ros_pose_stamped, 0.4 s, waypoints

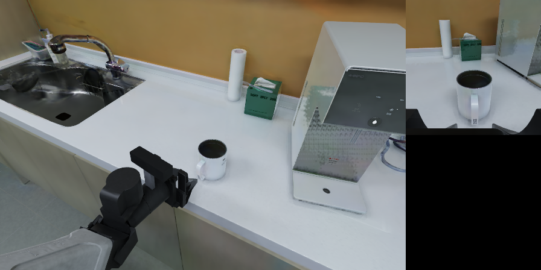R 381 4 80, 98 -15 -10, -15 -99 0, 50. Camera 70 -210 544, 67 36 -65, 47 -88 0
pose: {position: {x: 0.3810, y: 0.0045, z: 0.0800}, orientation: {x: 0.740, y: -0.053, z: 0.669, w: 0.051}}
gripper: {position: 0.0497}

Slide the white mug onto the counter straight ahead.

finished: true
